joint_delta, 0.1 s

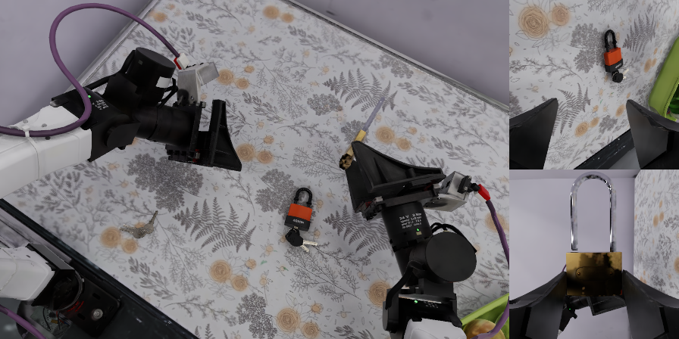R joints 25 107 49 58 -20 91, 414 -12 199, 71 70 0, 0 0 -100, 57. L joints -4 84 51 -21 32 -30, 323 179 117, 47 -57 -68, 8 -74 67, 75. Camera 139 -6 762, 29 19 -94, 54 -84 0

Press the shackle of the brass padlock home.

R500500500500500500459 L509671623682757360501
